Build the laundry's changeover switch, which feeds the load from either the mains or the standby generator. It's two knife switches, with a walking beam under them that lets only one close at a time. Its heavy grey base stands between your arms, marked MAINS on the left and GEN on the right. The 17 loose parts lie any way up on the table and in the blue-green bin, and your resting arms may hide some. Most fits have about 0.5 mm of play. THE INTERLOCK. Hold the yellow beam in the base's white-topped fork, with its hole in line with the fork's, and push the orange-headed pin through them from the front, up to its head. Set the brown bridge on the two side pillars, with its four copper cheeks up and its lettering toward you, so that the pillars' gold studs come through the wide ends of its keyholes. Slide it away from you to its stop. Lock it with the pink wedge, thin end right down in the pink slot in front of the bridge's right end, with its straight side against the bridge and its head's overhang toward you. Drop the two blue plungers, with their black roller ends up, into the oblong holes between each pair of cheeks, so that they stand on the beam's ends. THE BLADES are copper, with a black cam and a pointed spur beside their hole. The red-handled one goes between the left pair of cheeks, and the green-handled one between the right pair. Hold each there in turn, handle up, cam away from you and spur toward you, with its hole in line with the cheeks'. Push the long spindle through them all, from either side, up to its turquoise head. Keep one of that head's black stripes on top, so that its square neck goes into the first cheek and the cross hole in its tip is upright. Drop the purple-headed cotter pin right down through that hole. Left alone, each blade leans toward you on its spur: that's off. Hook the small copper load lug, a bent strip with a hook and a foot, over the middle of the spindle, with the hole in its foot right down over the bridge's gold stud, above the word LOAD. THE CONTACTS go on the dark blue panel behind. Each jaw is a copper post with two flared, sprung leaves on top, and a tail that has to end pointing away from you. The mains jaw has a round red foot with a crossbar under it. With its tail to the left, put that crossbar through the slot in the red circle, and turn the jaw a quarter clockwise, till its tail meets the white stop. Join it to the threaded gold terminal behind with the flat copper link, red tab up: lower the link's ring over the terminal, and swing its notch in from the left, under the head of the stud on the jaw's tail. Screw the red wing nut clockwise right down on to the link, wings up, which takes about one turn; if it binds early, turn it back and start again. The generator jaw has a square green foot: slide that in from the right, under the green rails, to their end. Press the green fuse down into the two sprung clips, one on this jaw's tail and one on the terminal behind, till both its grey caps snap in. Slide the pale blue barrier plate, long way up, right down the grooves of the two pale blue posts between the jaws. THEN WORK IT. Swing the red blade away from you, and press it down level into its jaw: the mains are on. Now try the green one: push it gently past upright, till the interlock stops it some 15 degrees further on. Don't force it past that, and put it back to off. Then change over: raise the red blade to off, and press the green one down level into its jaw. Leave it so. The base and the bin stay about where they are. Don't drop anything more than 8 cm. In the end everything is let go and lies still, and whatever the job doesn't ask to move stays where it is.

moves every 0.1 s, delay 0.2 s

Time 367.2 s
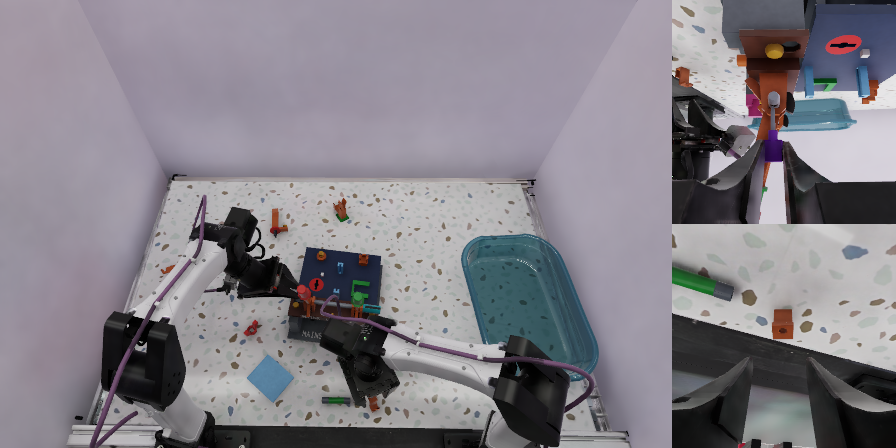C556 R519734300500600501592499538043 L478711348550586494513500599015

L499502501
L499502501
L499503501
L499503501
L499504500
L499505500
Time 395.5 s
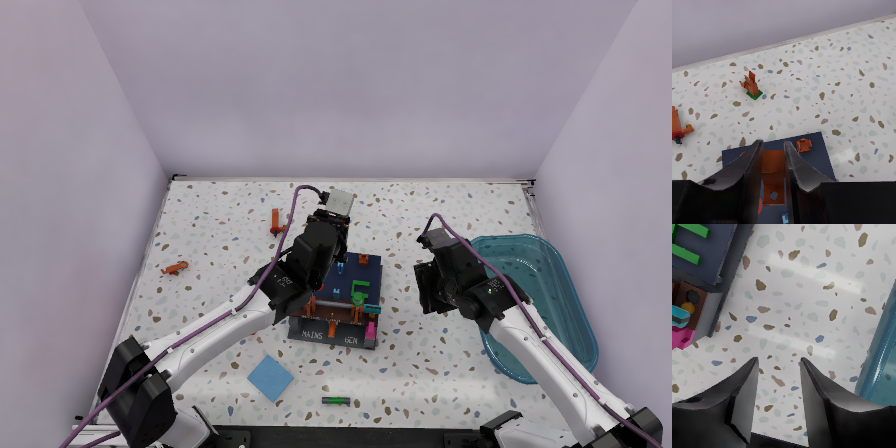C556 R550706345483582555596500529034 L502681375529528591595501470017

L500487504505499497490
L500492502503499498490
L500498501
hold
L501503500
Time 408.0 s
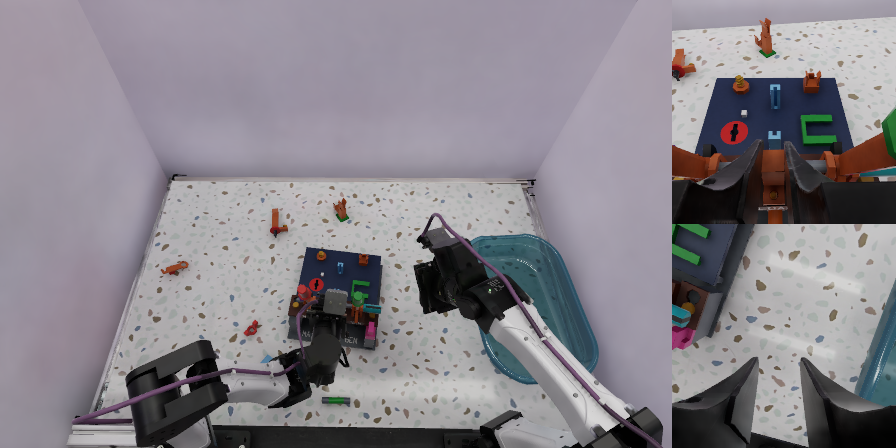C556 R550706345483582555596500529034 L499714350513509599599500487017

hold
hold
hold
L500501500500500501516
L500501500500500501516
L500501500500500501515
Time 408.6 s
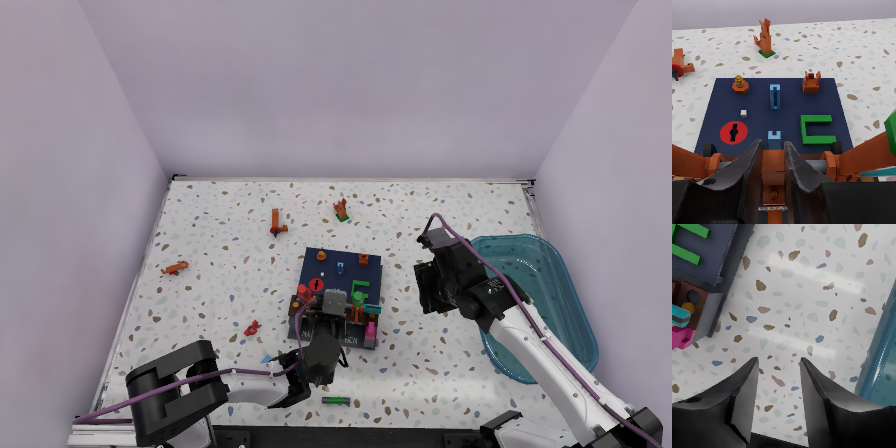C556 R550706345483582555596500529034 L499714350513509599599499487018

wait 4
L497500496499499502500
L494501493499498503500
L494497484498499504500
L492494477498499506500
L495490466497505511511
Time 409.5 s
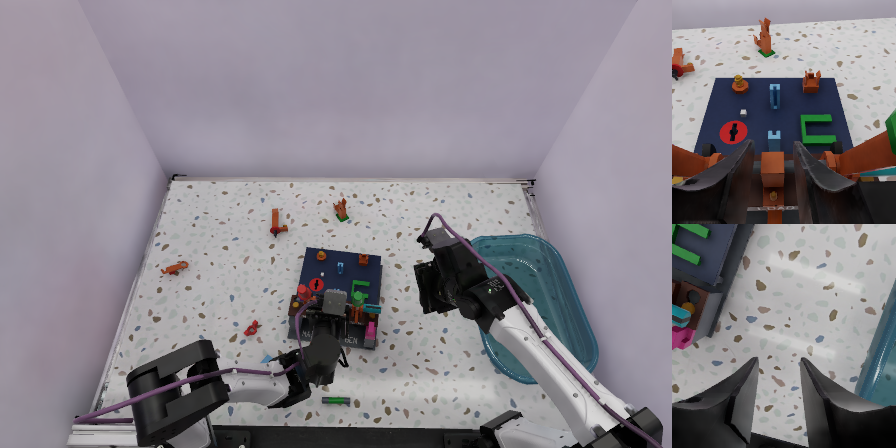C556 R550706345483582555596500529034 L499714349513509599599500487032

L499488461497509515511
L507492463496514518508
L513498466495518520500
L522502471493521520500
L533498472492525516500
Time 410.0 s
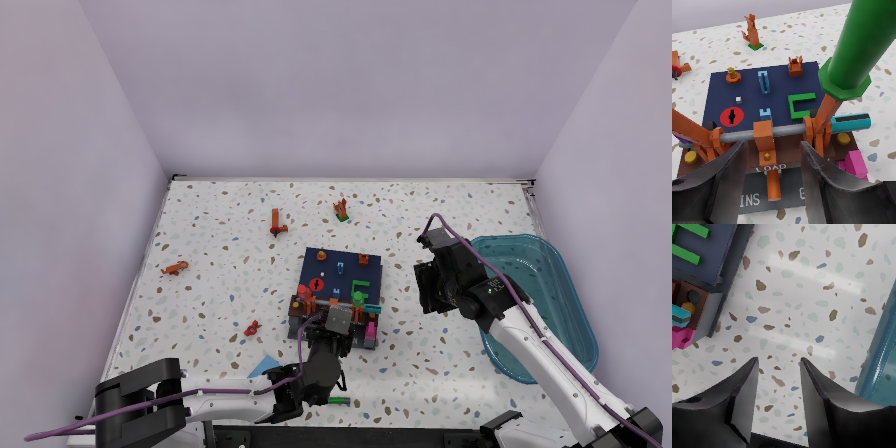C556 R550706345483582555596500529034 L501711337524515596596510474043

L542488474491526510500
L547483474490527505500
L536485480492521503500
L536485477491522502500
L537485475490523502500
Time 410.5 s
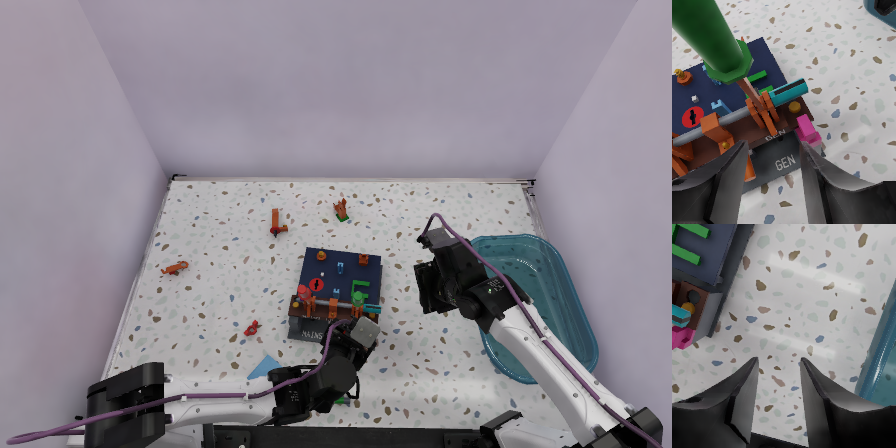C556 R550706345483582555596500529034 L514710329546529584584517448043

L531485479491519501500
L533480476490520500500
L533482472488521501500
L526486476490517501500
L527472475489518499500
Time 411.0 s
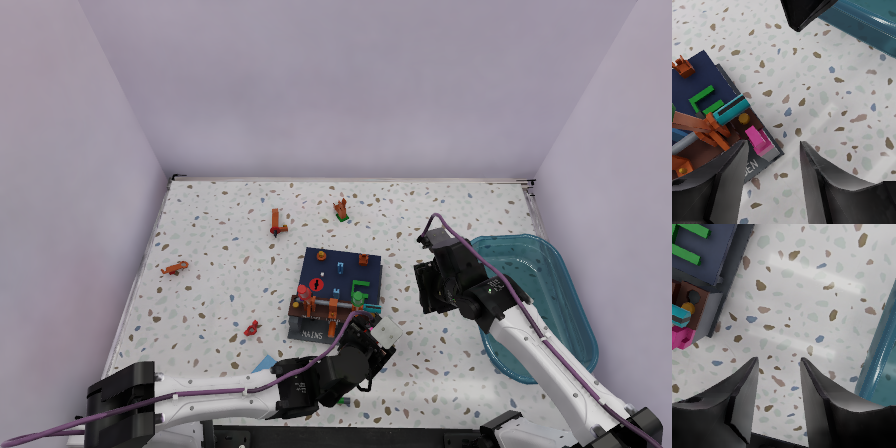C556 R550706345483582555596500529034 L525706322563538568569512429043

L525463474489518498500
L523442476490518495500
L519427479492517492500
L507424486494513492500
L498422492496509491500
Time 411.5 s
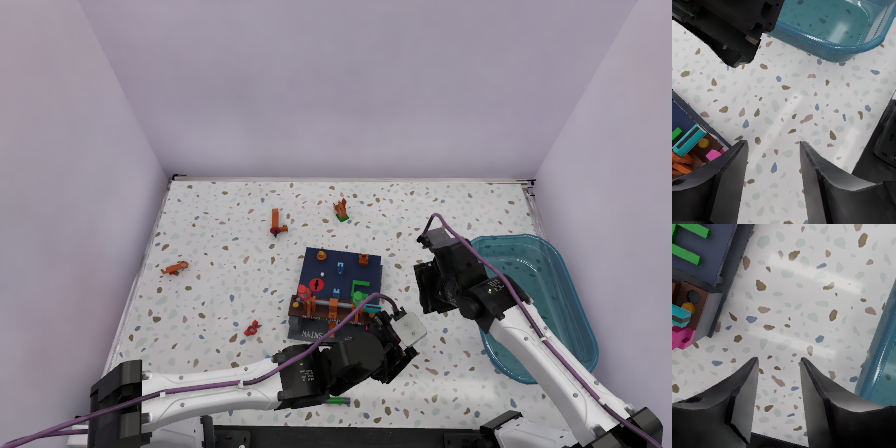C556 R550706345483582555596500529034 L535690315577540549553501415043

L490429512498501492500
L484436531500493492500
L481452542501488495500
L483468544501486497500
L486481541500487500500
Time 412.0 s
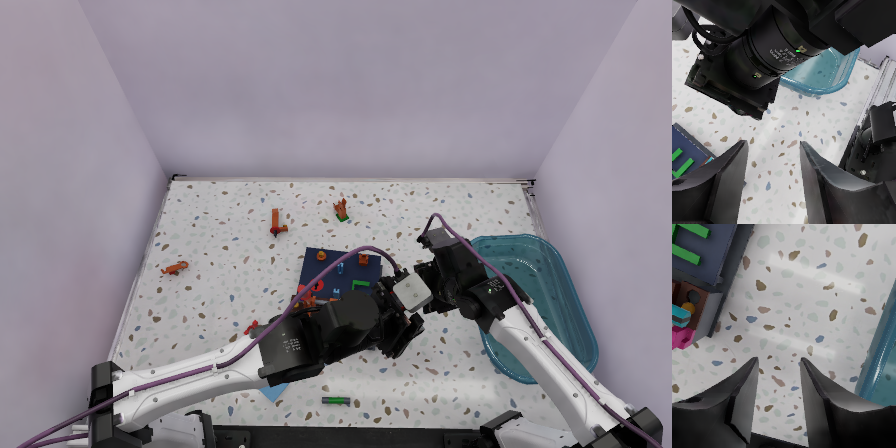C556 R550706345483582555596500529034 L534666324580532550554495416043

L491491531500490501500
L488489533500489500500
L485484534501488499500
L482479541502486498500
L485480534502488498500
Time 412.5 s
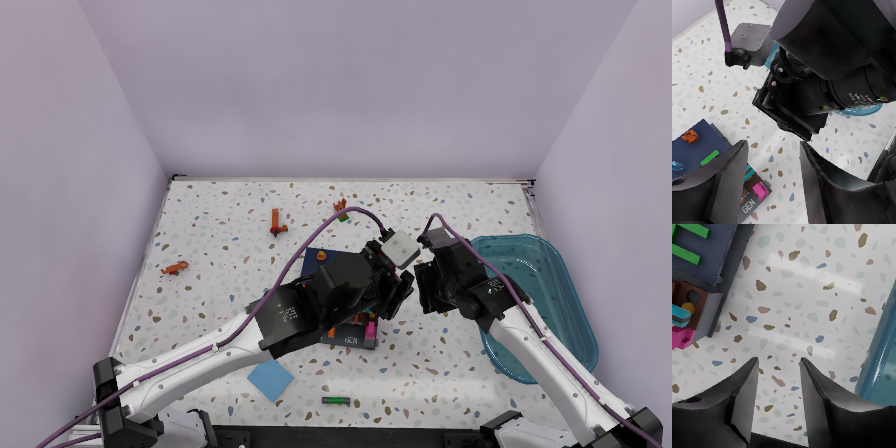C556 R550706345483582555596500529034 L530665338573534560565496424043

L485486534501488499500
L485490535500488500500
L482491541500486500500
L484492534500488499500
L485498531499489500500
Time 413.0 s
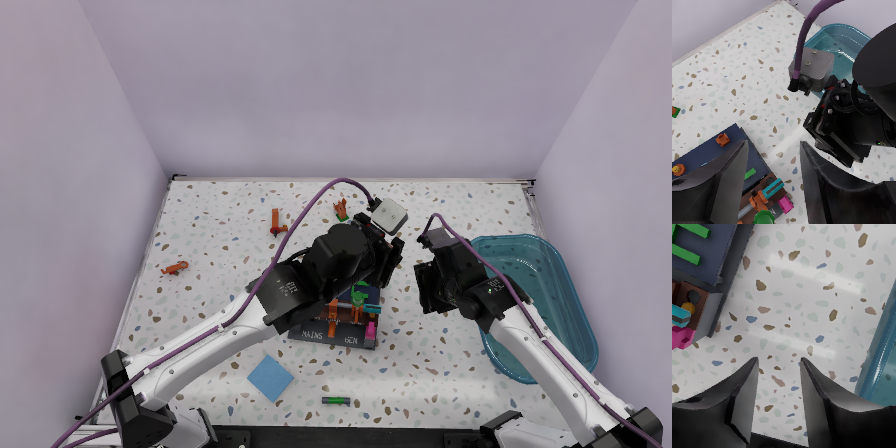C556 R550706345483582555596500529034 L525663353562534570575497434043

L486502530498490500500
L485506536497489501500
L487504530498491500500
L486507529497491500500
L486507528497491500500
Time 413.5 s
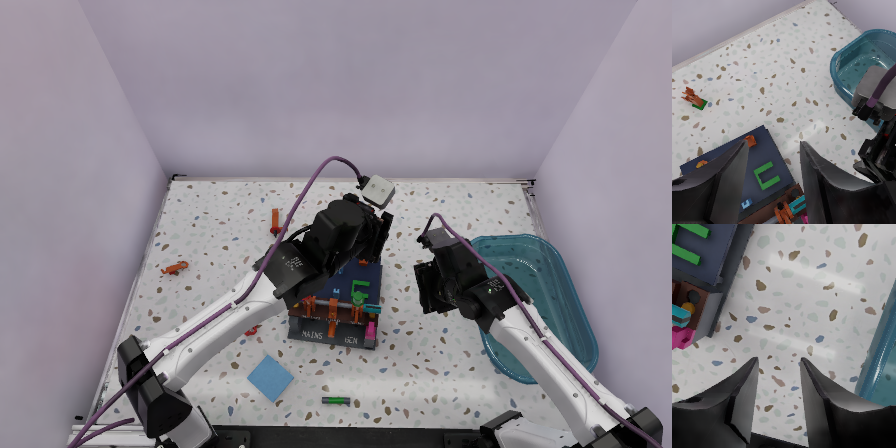C556 R550706345483582555596500529034 L520669367552539576583497445043

L484508533497490500500
L487505527498492500500
L485508526498492500500
L484508526497492500500
L481509531497490500500
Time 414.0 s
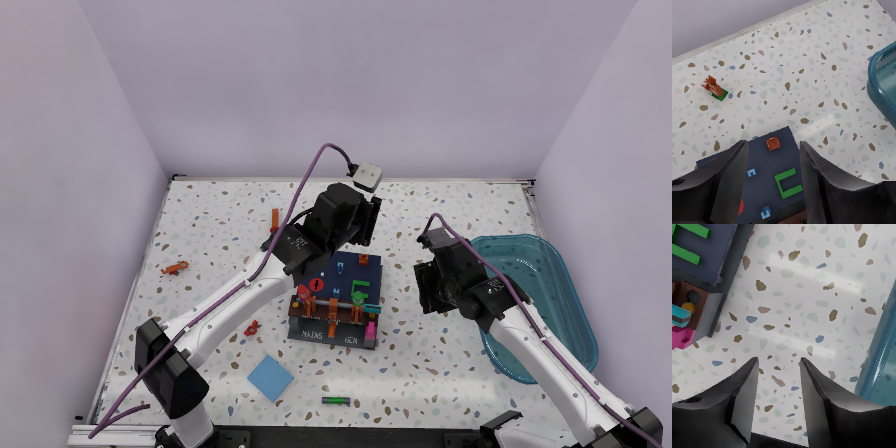C556 R550706345483582555596500529034 L515677378543545578588498453043

L484505526498492500500
L483509525498492500500
L482509524497492500500
L479510528497491500500
L482506525498492500500
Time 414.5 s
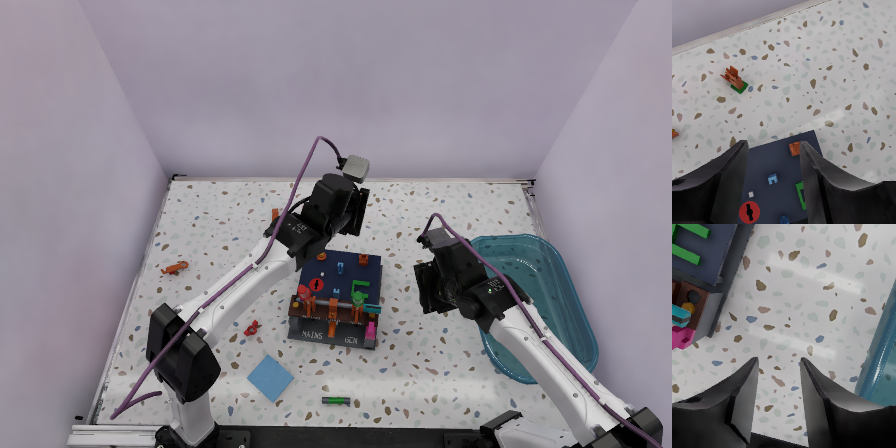C556 R550706345483582555596500529034 L508685388534551579592498462043

L481509523498492500500
L480509522498492500500
L477511525497491500500
L480506523498492499500
L478509522498492500500
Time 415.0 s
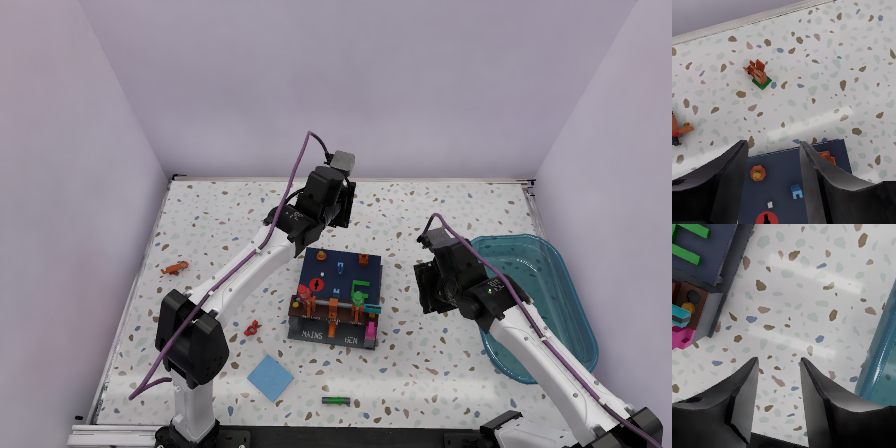C556 R550706345483582555596500529034 L499694398524556579596499471043

L478510520498492500500
L475512523497491500500
L479507520498492499500
L477509520498492499500
L476510518498492500500
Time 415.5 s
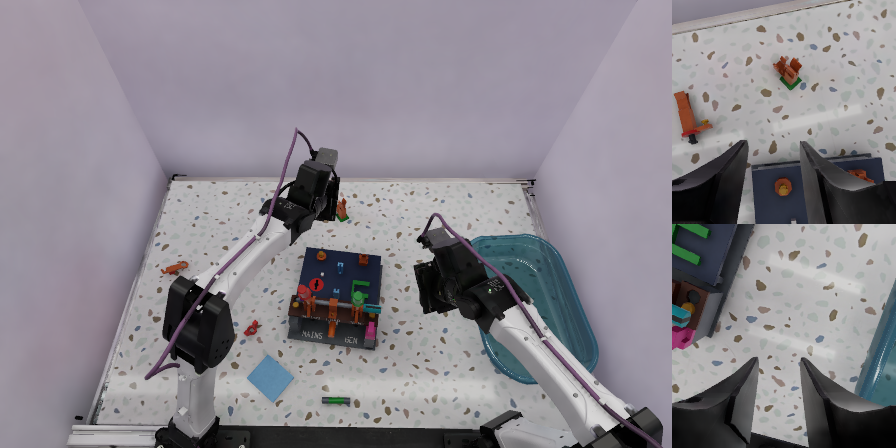C556 R550706345483582555596500529034 L490703406515561578598500481043

L473512520497491500500
L478509518498492500500
L475511516497492500500
L474513515497492500500
L471514517497491500500
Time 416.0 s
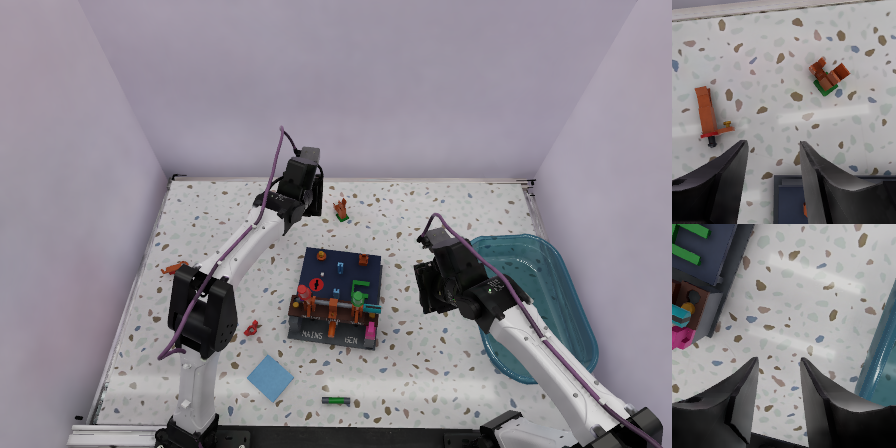C556 R550706345483582555596500529034 L480712413507565575599501490043

L475510515498492499500
L473512513497492499500
L473512512497493499500
L470514514496492499500
L476510512497494499500
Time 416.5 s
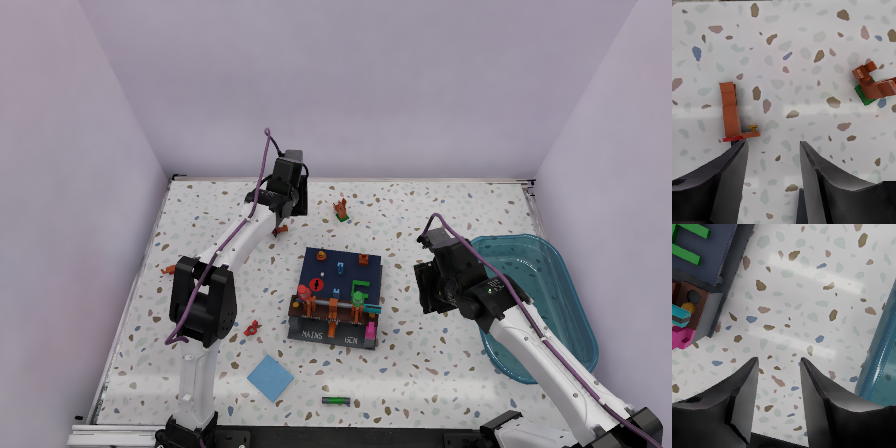C556 R550706345483582555596500529034 L469720418500569572600501499043

L475512512496494498500
L477512512497495497500
L480509513498495497500
L485512510498496498500
L493513507498498498500
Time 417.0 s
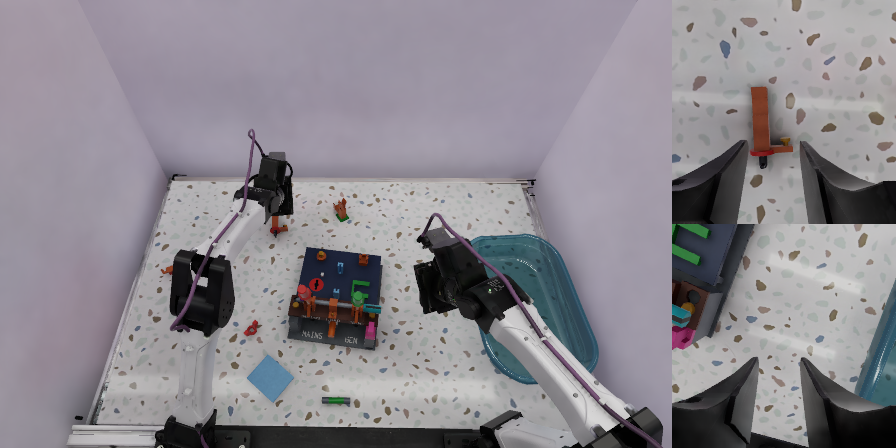C556 R550706345483582555596500529034 L457729422495573568600501507043

L500511505
L504506505
L503503506501499499500
L502501506
L502503506
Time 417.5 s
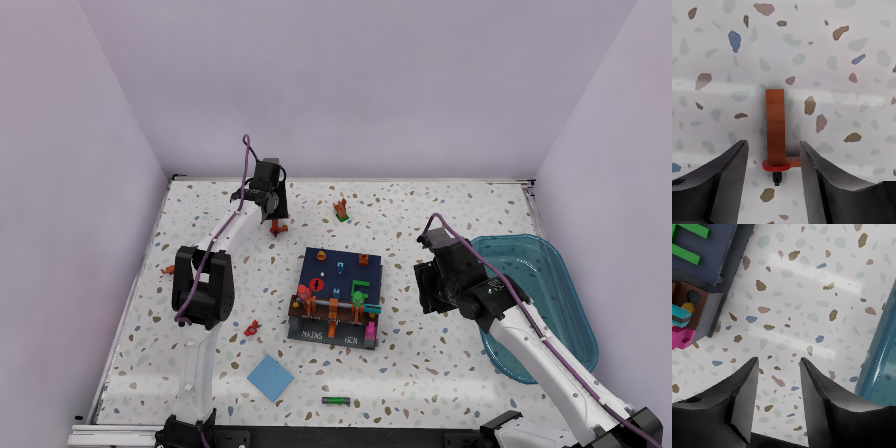C556 R550706345483582555596500529034 L455736423494576564600501508043

L502502506502499499500
L501502506
L501504504501499499500
L501503504
L501502503
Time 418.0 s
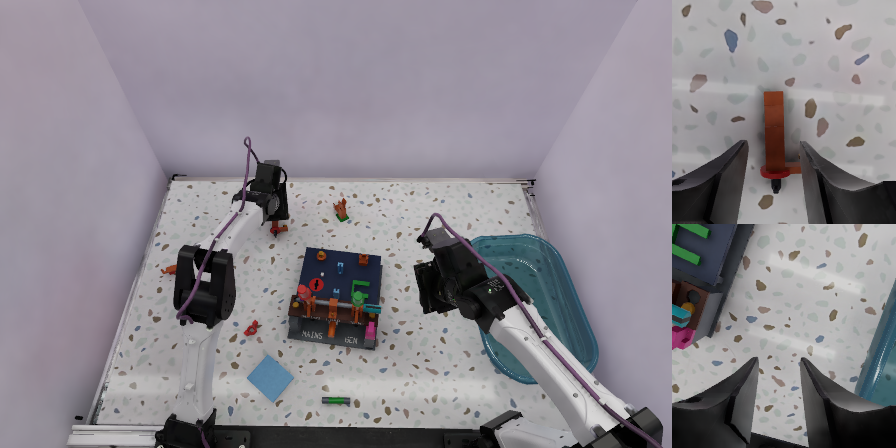C556 R550706345483582555596500529034 L455738423494576564600501508043

L501500503
L501497503
L501495503
L501495503
L501495503
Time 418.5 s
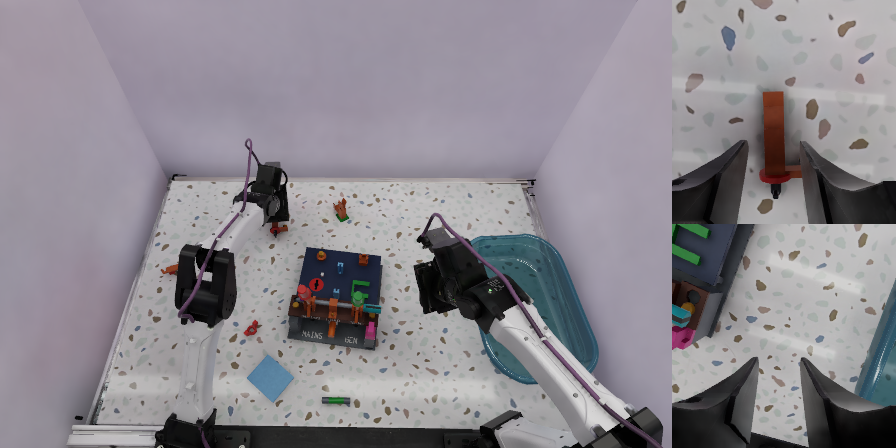C556 R550706345483582555596500529034 L455740423494577563600501508043

L501495503
L500495503
L500495503
L500495503
L500496503
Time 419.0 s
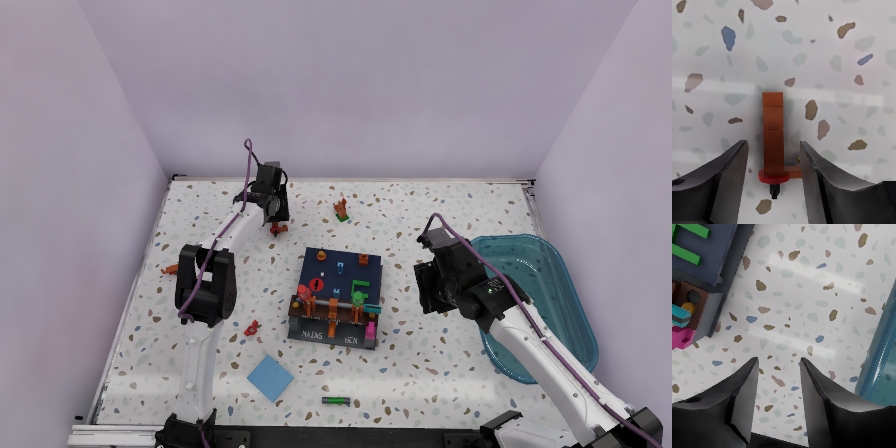C556 R550706345483582555596500529034 L455740423494577564600500509043

L500496502
L500498501
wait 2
L499505504
L499510507
L498514510501499501500
L498516507
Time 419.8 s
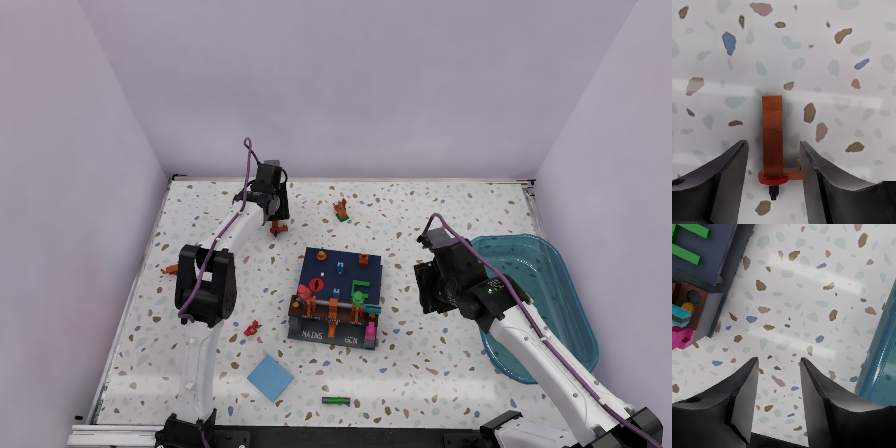C556 R550706345483582555596500529034 L455739425494576565600500509043

L499516505
L499512505
L499508507
L498509507
L498508505
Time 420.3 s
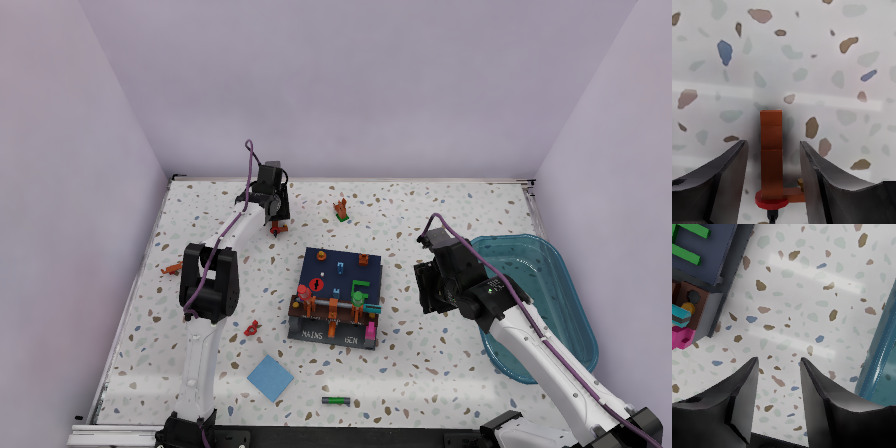C556 R550706345483582555596500529034 L455743428494576565600500510043

L497510503
L498510503
L498508502
L498506502
L498506499
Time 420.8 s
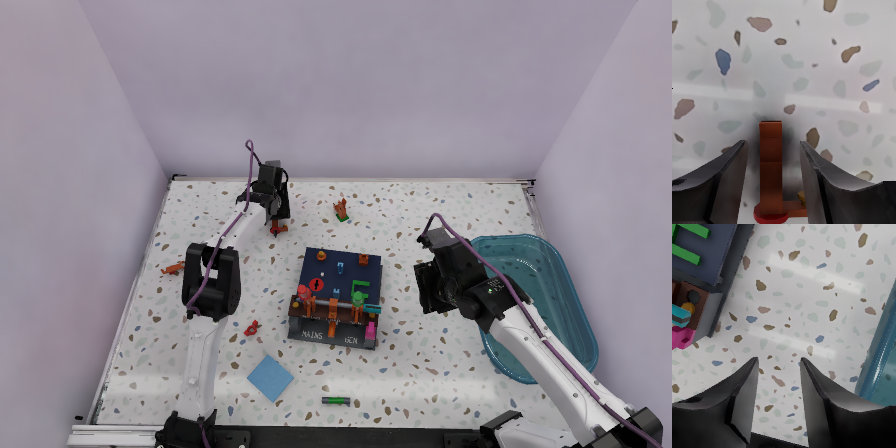C556 R550706345483582555596500529034 L455745430494575566599499510043

L498505499
L499505499
L499505499
L499505499
L499504499
L499502499
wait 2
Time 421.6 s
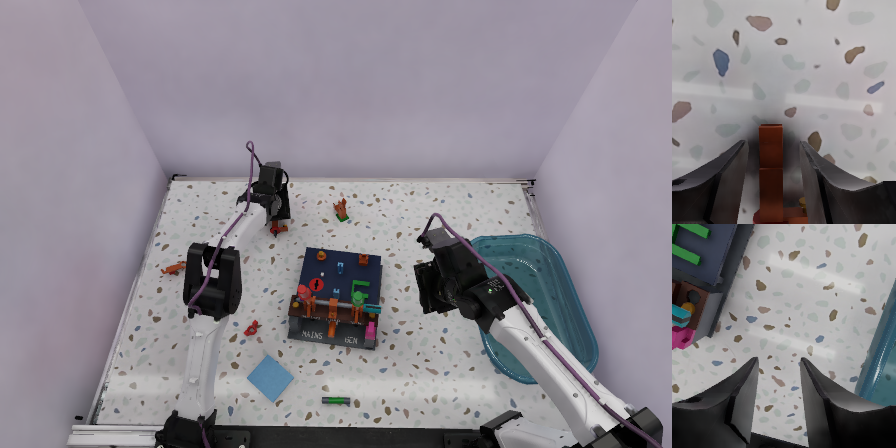C556 R550706345483582555596500529034 L455746429493576565599500510043

hold
L499499500500500500460
L500499500500501500460
L500499500500501500469
L500499500500501500483
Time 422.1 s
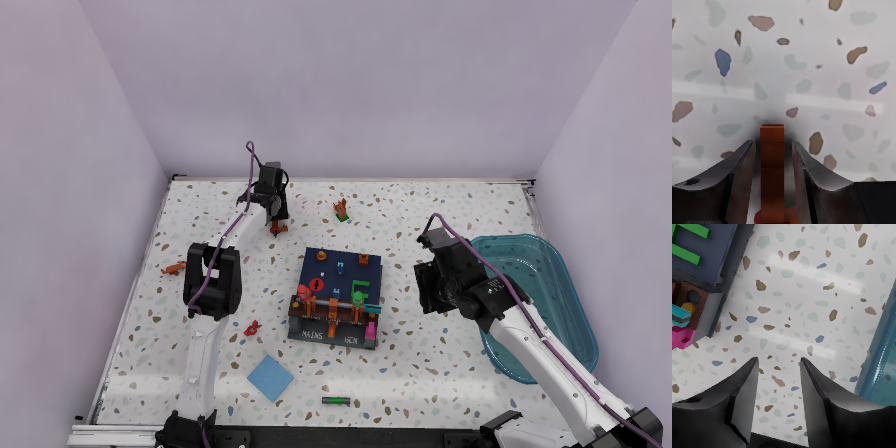C556 R550706345483582555596500529034 L455746430493576565599500511017

L500499500500500500483
L500499500500500500483
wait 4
R501497500502499499500 L500496499
R501493500503498498500 L500493499
R500484501507496498500 L500487499
R499477502511494497500 L500481500
R490468504516489498500 L501475498500501499490
R482462507520485498500 L502472495499502499490
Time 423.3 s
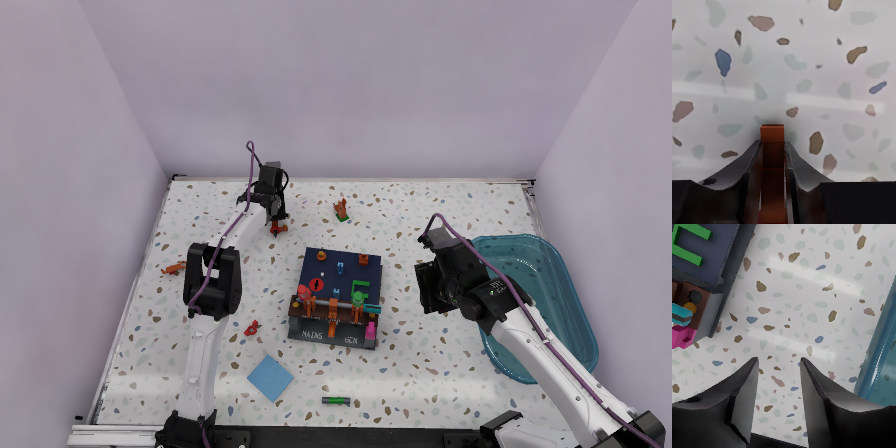C556 R550704345482580557595500531034 L455745430493576565599500510017

R473457510522482499500 L504477480494508500490
R469455513524481500500 L507477468490514501490
R468453512525481500500 L510474457488518501490
R468452510525481501500 L511470449487521501490
R475460509520486501500 L510473457490517501490
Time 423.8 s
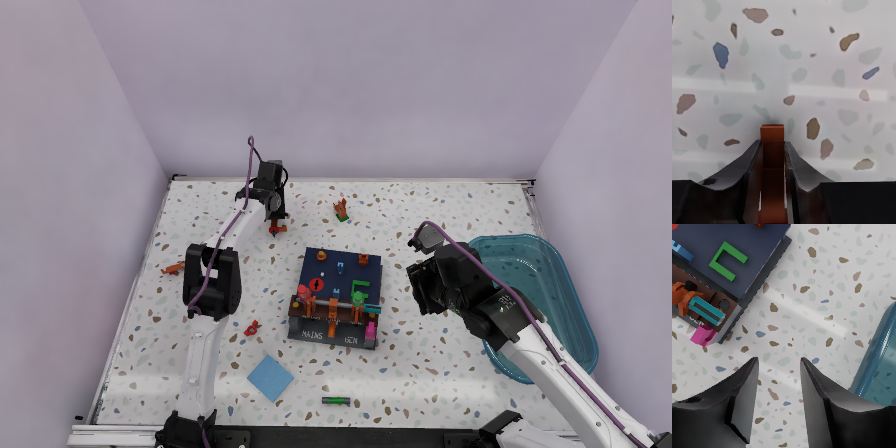C556 R542692345469567567587492549034 L455743425497580560600502502017

R476458508520487501500 L511477455490518500490
R474458505521487502500 L512483452489519500490
R477462503519488502500 L510488453488517500490
R476457501520488503500 L511484451488517499490
R477454501521488503500 L512481449489518499490
